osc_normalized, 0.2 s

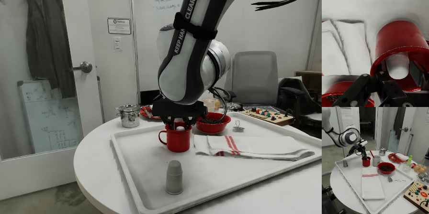R 603 160 71, 29 -26 -92, 65 76 -1, 38. Camera 117 497 310, 85 -46 -26, -48 -87 -3

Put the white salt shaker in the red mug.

[-0.006, -0.004, 0.015, 0.000, 0.000, 0.000, -0.16]
